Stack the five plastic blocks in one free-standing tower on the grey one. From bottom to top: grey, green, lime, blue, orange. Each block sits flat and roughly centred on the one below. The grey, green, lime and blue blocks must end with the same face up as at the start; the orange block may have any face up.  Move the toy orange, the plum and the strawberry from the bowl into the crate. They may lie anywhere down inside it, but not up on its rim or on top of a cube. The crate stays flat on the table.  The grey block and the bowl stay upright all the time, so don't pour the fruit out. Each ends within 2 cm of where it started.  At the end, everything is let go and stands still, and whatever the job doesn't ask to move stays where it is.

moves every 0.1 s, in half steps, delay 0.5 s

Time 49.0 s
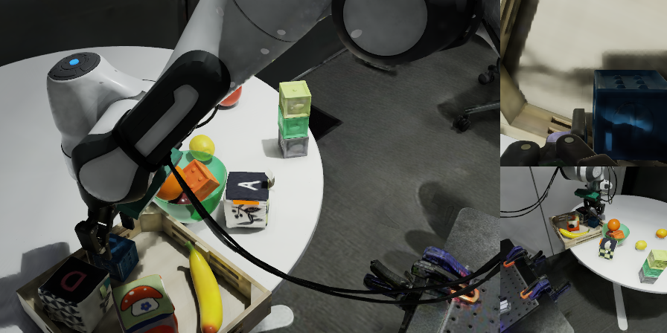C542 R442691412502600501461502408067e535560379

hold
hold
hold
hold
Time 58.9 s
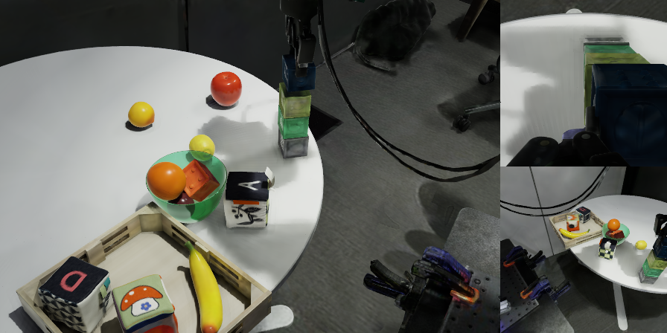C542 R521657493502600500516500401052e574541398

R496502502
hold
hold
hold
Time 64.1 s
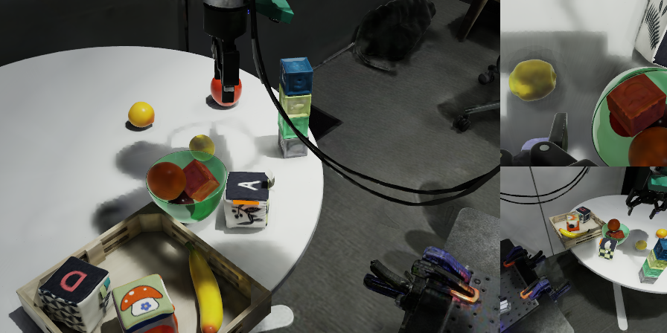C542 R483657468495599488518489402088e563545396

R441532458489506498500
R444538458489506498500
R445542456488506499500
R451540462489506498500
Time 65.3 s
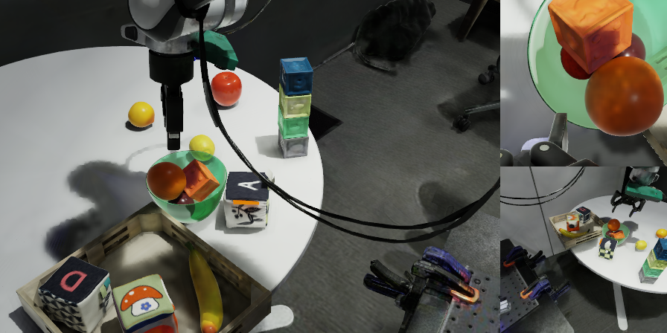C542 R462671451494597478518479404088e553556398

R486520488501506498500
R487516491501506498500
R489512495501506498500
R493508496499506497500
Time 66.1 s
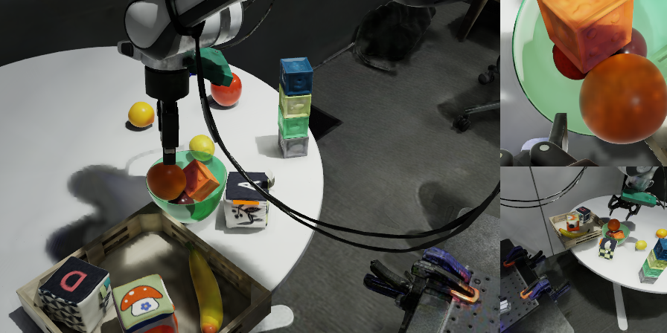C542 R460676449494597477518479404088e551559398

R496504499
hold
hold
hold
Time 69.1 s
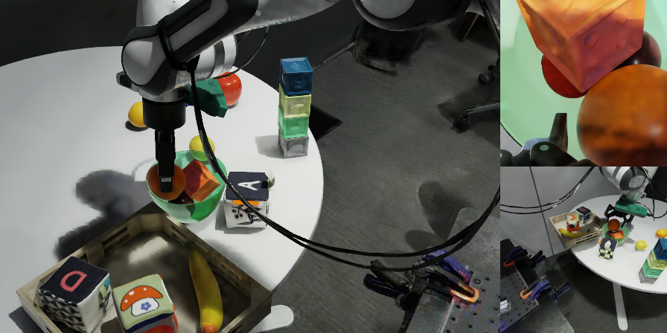C542 R459690445495597476515477404088e547566400

R502504501504500501460
R503502499503500499460
R504500498503500499460
R501498498500500500460
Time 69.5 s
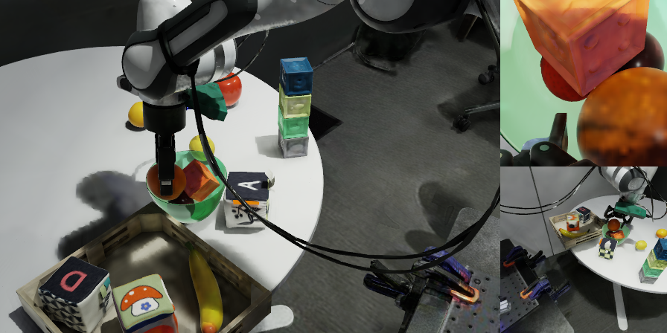C542 R458691445495597476515477404088e547566400

R504498498500500500460
R504498498500500500460
R504498498500500500460
R504498498
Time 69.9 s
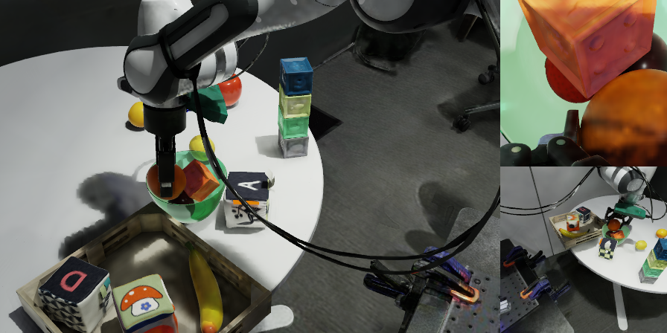C542 R458691445494597478515479403068e547566400

R504498498
R504498498
hold
R508480498
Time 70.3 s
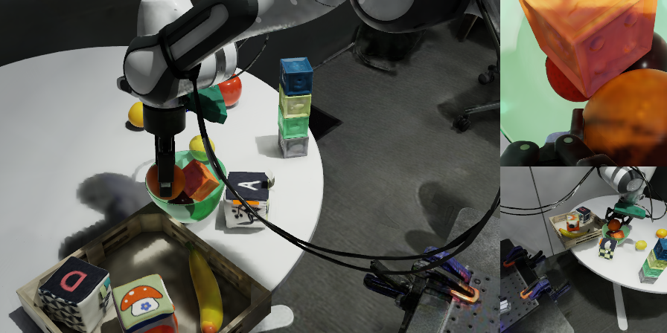C542 R458691445494598479515480403068e547566400

R514464497
R512436493503500499490
R506412492507500497490
R492416466511500498490
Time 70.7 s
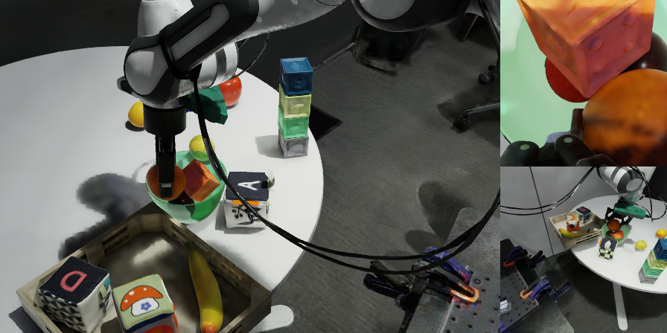C542 R459691445494598479515480403068e547565399

R482428437513498494490
R477450422513498494490
R471478413512498496490
R470500415511500498460
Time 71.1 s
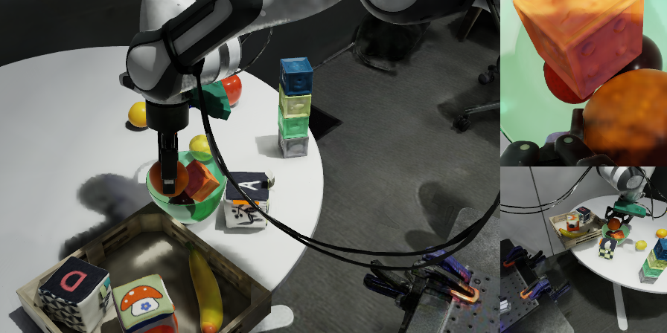C542 R460686445494598480514481403068e548561397

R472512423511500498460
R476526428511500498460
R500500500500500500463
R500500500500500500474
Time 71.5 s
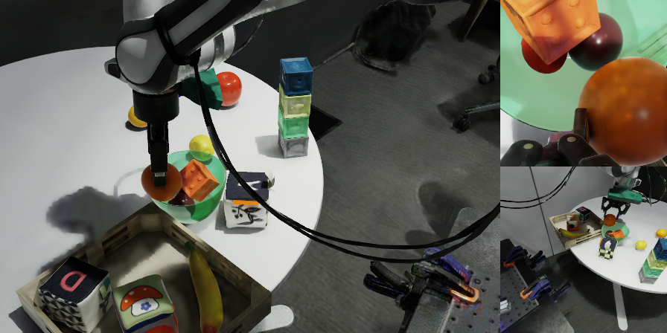C542 R456677435497599486515486402055e548554391

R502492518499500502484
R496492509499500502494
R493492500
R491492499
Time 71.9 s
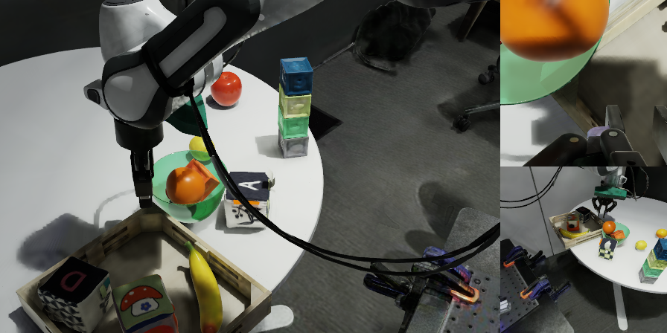C542 R453680423498599489515490402016e546551387

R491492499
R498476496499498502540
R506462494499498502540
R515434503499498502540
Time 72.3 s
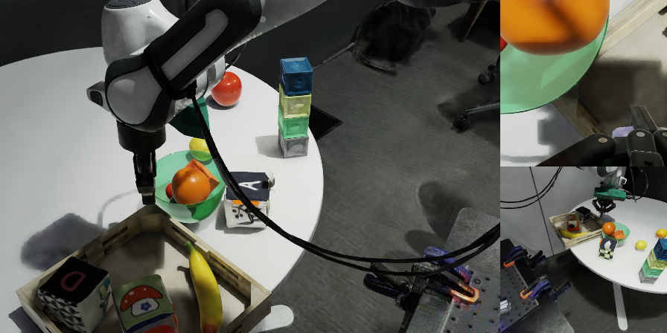C542 R455680425498599490514490401000e547551386

R525412509497498501540
R534416525498484499540
R539428536497472498540
R543458548498460496540
R543482558499456497536
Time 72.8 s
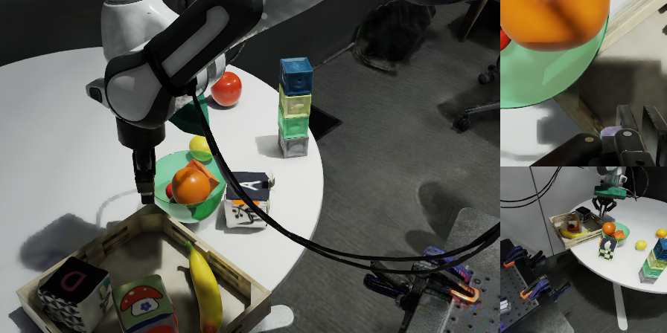C542 R454677426497600491514491401022e548549386

R529498543499466497526
R526510541499466497516
R522518536499466497507
R518520534499466497500
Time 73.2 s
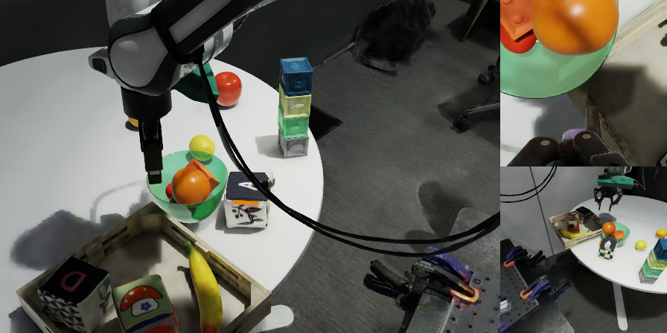C542 R460665431499600492523492403061e552544384

R514530526498476499500
R511534517498484499500
R505536511498490499500
R499534509497492501500
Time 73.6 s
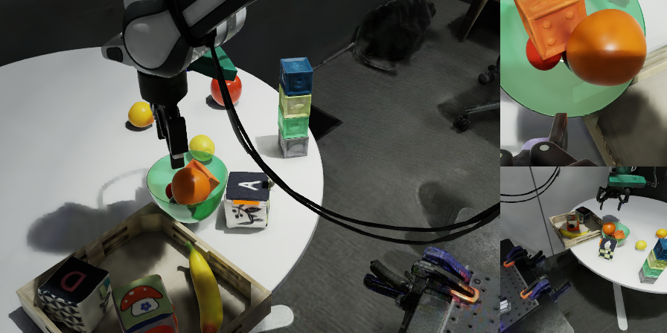C542 R465665438501600493539493408087e554543386

R494532508499494502500
R495530511501494503500
R495530511501494503500
R495530511501494503500
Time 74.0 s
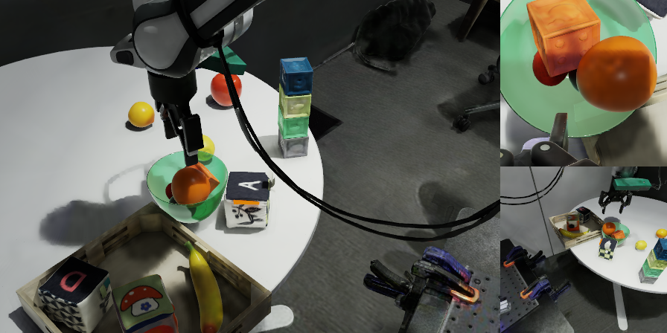C542 R469668440504600493547492412087e555544387

R494524513
R492518512
R489514512
R488512511
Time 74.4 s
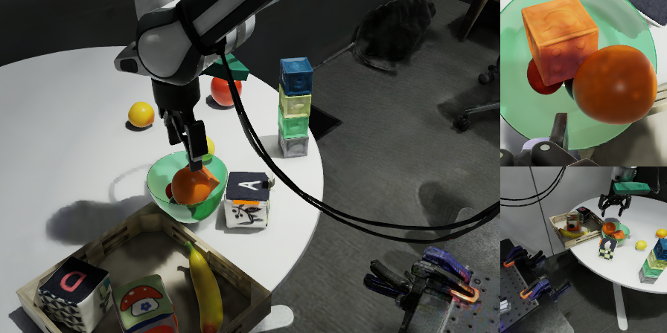C542 R470671440504600493548492412087e555545388

R488512511
R488512511
R489510509
R490508508
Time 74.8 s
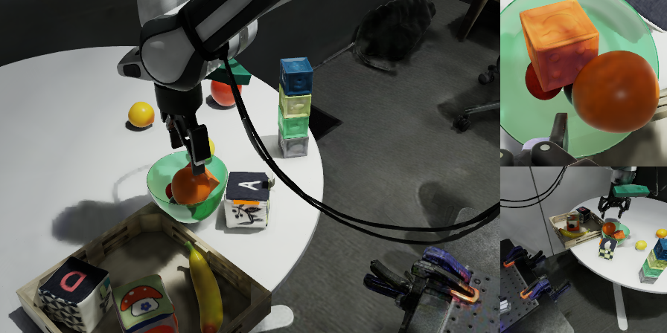C542 R471672440504600493548492413087e554545389

R491504506
R492500504
R494498501
hold
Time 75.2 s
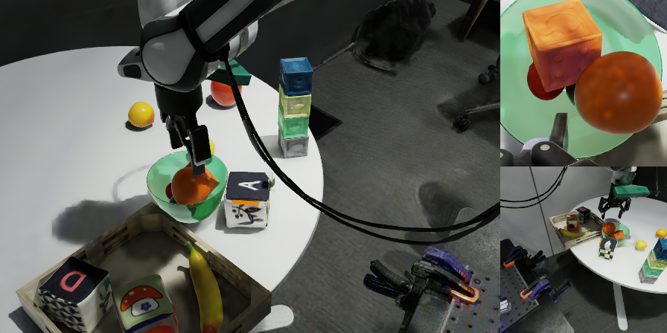C542 R471673441504600494549493413087e554546389

hold
R504498498
R504500498
R504500498
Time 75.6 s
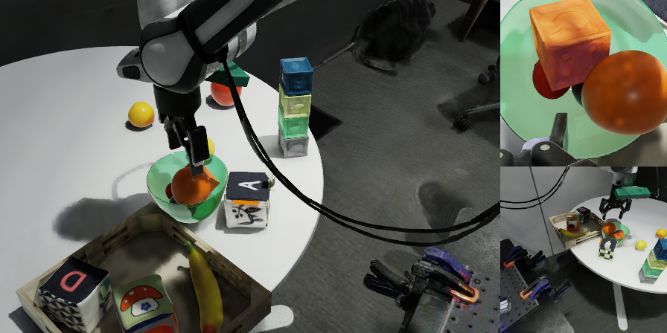C542 R469674442503600493550493414087e554547390

R504500498
R504500498
R504500498
R504500498
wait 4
R499500502493486493500
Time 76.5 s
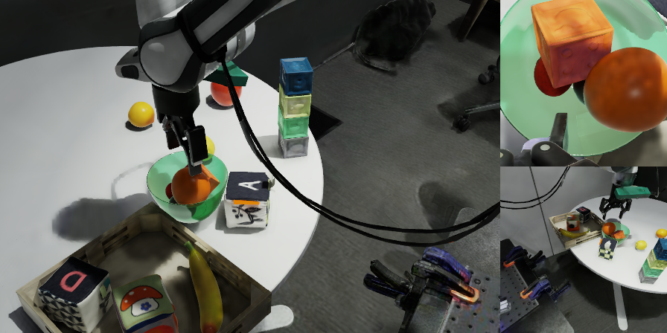C542 R469674442503600493550493414087e554547390

R496504502487474487500
R487506506482462483500
R477510509481456482500
R473516511481454482500
R471518512479454481500
R472520510479452481500
R470520509479452481500
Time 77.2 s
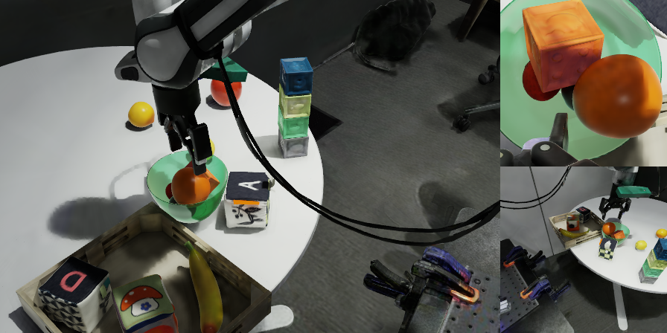C542 R471673441510599489557485419087e552550391

R470518509486466488500
R471516507492480494500
R477512506496490499500
R484506506497494501500
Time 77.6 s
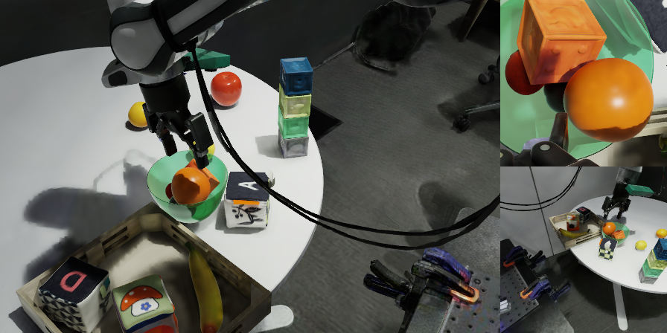C542 R471674441525595483571470437087e547559395

R488502504
R487500501
R489502498
R492504497
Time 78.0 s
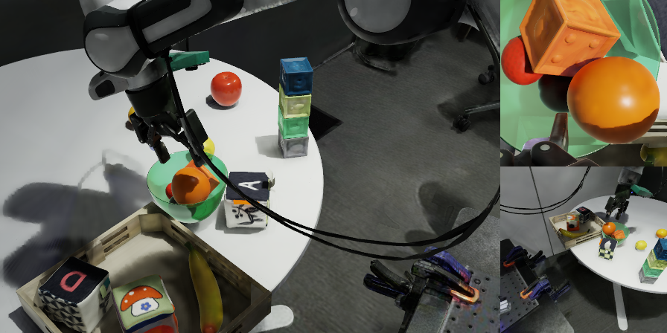C542 R469676442533593482577463448087e542568396

R497504498
hold
hold
hold
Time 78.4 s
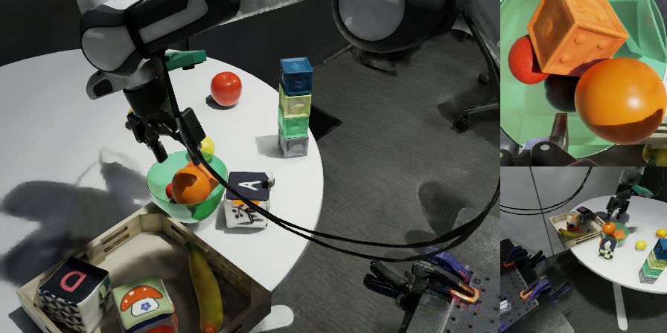C542 R468676442532593482578463449087e541570396

hold
hold
hold
hold
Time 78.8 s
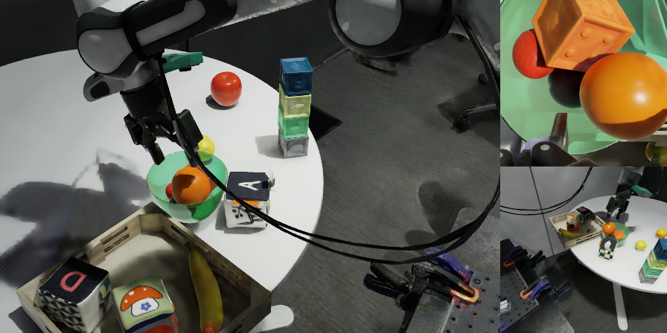C542 R467677442532593482578463450087e541571396

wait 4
R502510497
R505522496
R507532493
R511540491
R508544491
R508546491
R507544493
R509542494
R505532496
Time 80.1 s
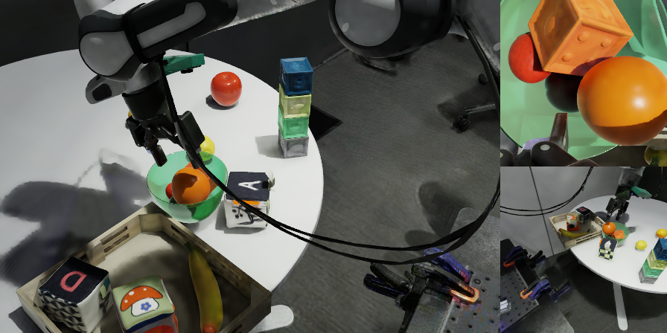C542 R468679442533592481578462450087e541572396

R505530496
R505526496
R505528496
R502522497
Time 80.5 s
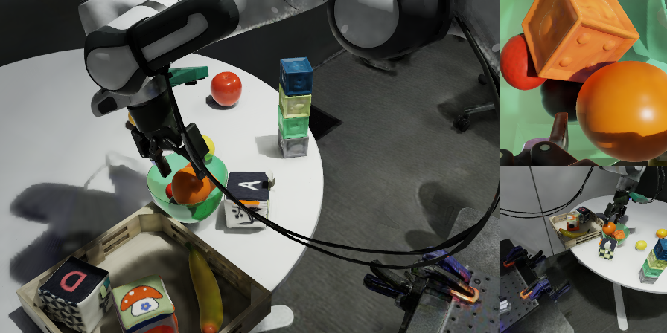C542 R470684440534592481578461451087e541572397

R505522496
R505522496
R506524494
R506520494
